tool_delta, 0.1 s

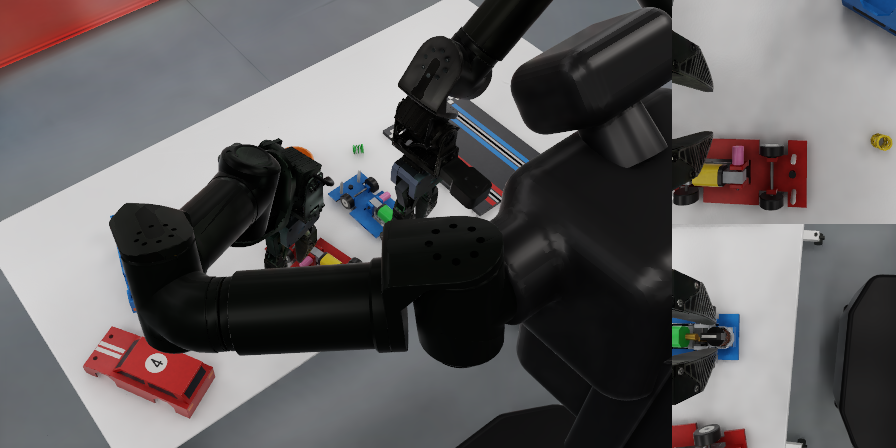R 123 1110 887, -1 100 2, -74 1 -67, 23. L -84 1088 775, -3 100 2, 63 0 78, 39. Camera 1170, -1 78 62, 100 1 0

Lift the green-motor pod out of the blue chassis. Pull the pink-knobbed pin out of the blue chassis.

R495498474495500507500 L500500500500500500501
